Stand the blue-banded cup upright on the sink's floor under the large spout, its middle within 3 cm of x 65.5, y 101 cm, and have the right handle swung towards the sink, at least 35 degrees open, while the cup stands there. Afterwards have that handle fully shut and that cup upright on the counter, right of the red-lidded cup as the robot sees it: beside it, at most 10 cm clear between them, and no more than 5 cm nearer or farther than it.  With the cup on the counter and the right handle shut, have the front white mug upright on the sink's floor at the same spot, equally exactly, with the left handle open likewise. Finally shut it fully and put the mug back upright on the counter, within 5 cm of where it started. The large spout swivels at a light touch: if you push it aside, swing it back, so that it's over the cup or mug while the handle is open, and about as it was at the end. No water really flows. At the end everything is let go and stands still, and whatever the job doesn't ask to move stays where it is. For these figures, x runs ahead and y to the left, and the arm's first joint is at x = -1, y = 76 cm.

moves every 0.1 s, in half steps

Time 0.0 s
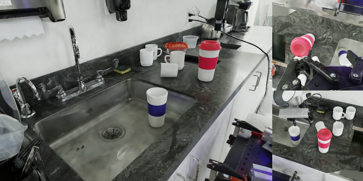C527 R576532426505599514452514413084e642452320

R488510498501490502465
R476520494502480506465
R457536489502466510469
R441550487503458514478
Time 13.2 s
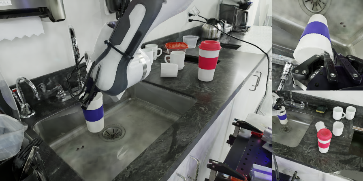C527 R447595398454586521472508405010e556472350

R484524491
R490522491
R494524491
R496524491
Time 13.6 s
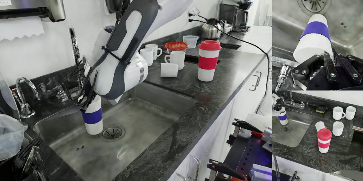C527 R446598398455586521472509404010e554474350

R496524491
R496520489
R496512491
R495506493
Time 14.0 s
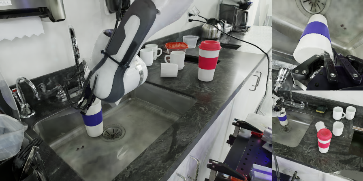C527 R446600398455587521472509404010e552476350

R497504493
R497504493
R497504493
R498504494
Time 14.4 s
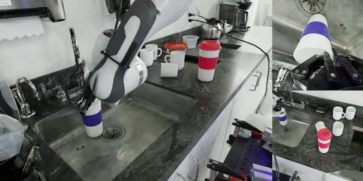C527 R445600398455587521472509405010e552476350

R500506496
R501506497
R504506499
R504506499
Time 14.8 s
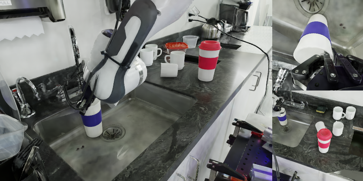C527 R445600397455587521471508405010e552476350

R504506499
R504504499
R503504497
R503504497
R503504497
R503504497
R503504497
R503504497
R503504497
R504504499
R504504499
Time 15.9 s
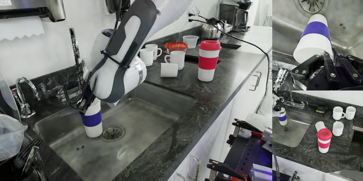C527 R445600397456587521471508405010e552476350

R504504499500498500516
R504504499500498500516
R504504499500498500516
R503500503500500500508
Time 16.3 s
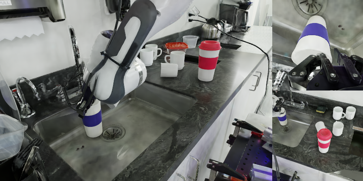C527 R445602396456588520471507404026e552476350

R502496506
R500494506
R500494504
R499494503
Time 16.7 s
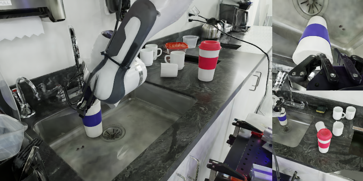C527 R445602397456588520471507405026e552476351

R498494501
R498494501
R498494501
R502466499501498502524
R507438497501498502524
R517402506501498502521
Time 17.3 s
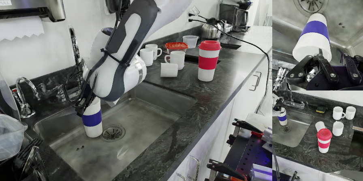C527 R444598397455587520471507405042e554474351

R533376513502500499512
R545390534
R554414550
R557442563498500494500
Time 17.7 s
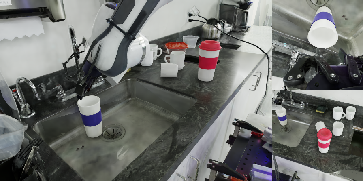C527 R447583402454586521471508405050e561466350

R545470549500498494500
R540476553
R536474554
R537470563501496497500
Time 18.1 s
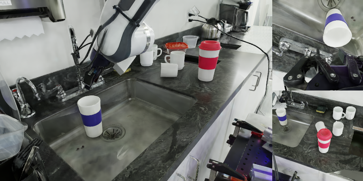C527 R453578414456587522471509405050e566463354

R529474547
R530470548
R529468551
R533462562
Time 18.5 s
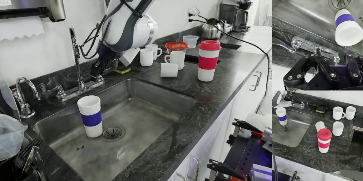C527 R457574423456587523471511405050e569462358

R525470548
R522468551499496498500
R521466554
R523464564
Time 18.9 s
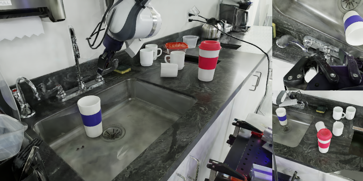C527 R462570433457587524472512405050e572460361

R515470550
R517470554
R518470557498496501500
R520468567
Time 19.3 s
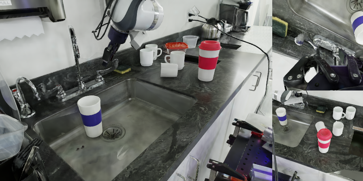C527 R466566441457587524472513405050e574459363

R515476550
R516480556500496500500
R517484560502496499500
R520486567502496499500
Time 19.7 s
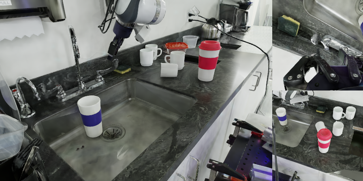C527 R470562451457587525474515405050e576459366

R517506571502496499500
R511526567502496499500
R499530546
R484544530
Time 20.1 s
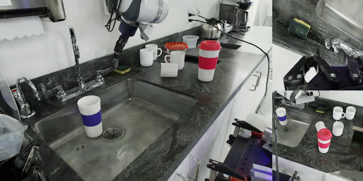C527 R476563461458587526475517405050e577460370

R474548517
R471548514
R473538513
R476532516
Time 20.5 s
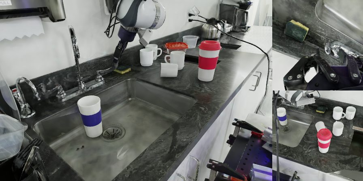C527 R474570461459588525476516404050e574463373

R479526517
R479524517
R481524516
R480524514
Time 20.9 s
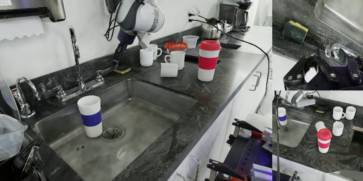C527 R474573462459588525476516404050e572465374

R480524514
R480522514
R482518514
R484512513
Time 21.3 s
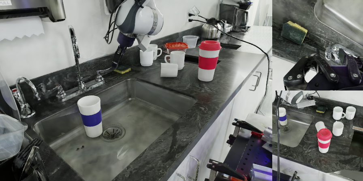C527 R473575462459588525476516404050e571466375

R484508513
R485506512
R485504512
R485506512
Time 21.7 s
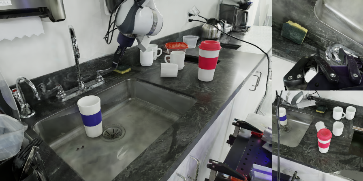C527 R472575463458587525476516404050e571467375

R487506510
R490506508
R495504504
hold
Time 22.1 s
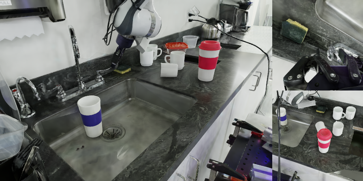C527 R471576464458587526476516404050e570468376

hold
R502496499
R501496497
R501498497
R503498497
R503498497
R503498497
R503498497
R503498497
R503498497
R503498497
R503498497
R503498497
R503498497
R503498497
R503500497
R503500497
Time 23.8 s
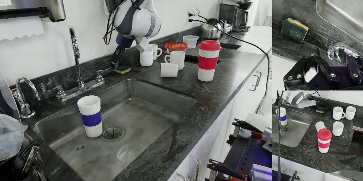C527 R471576464457587526475516404050e570468376

R506502478496508501484
R510502460493518503484
R506500440488528507488
R502496428487536510500
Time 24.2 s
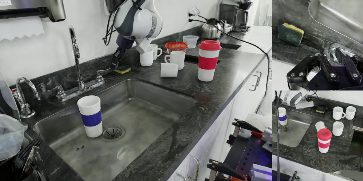C527 R471576459458587525469512406034e570466374

R500496444490530508500
R495496448492528507500
R494496457492528507500
R492496464492528507500
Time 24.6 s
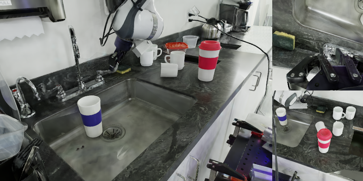C527 R470576451458587525458506410034e570464369

R493496472494524507500
R491498478496520506500
R492498484498518505500
R490498485498518505500
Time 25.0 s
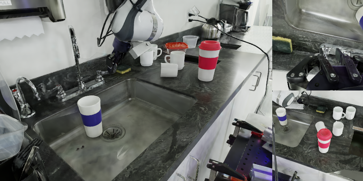C527 R469576447458587526452503412034e570463366

R490498485498516505500
R490498485497516503500
R488498485497516503500
R492496490497514503500
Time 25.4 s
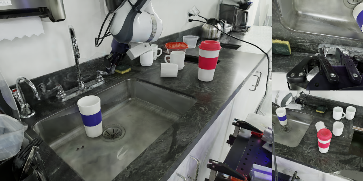C527 R468576445459587527447501415034e569463364

R493498494499510503500
R496498500501508502500
R497498503501506502500
R497498503501506502500
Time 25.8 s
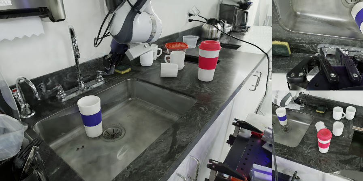C527 R468576444459587527445500416034e569463363

R497496503
R497496503
hold
hold
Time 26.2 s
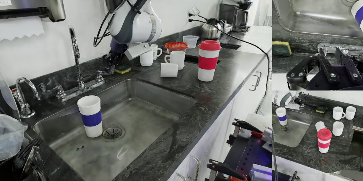C527 R467575444459587528443499418034e568463363

hold
hold
hold
R511502522505490496500
R522502541509480494500
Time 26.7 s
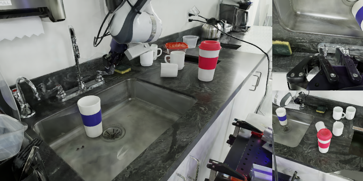C527 R468575445459587528444500417034e569463363

R527502564512472491500
R527502580513466490500
R513500583513464490500
R498500576512464493500
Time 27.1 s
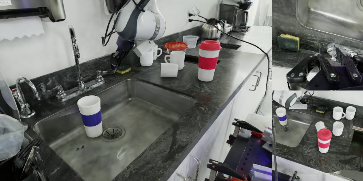C527 R473575455459586529455509411034e571464368

R486504563508468493500
R479506551506472493500
R476508544504476494500
R476508533503482497500
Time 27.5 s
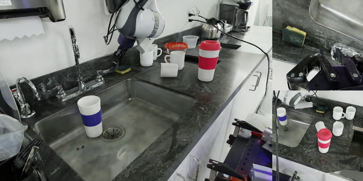C527 R473575461458586528464513408034e571465372

R478508530501484497500
R479508528501484497500
R481508527500484496500
R481508529500484496500
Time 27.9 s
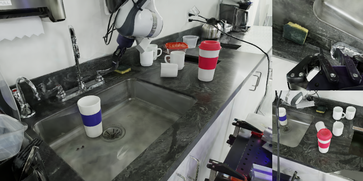C527 R472575464458586528469515406034e570467374

R481506529500486496500
R481506529501486497500
R484508524501488497500
R486508518499490498500
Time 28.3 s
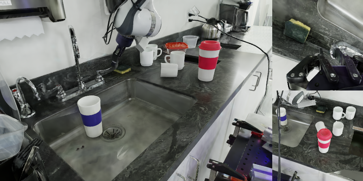C527 R471575466458586528472517405034e570468376

R487508516499492498500
R487508516499492498500
R487508516499492498500
R489508515497492499500
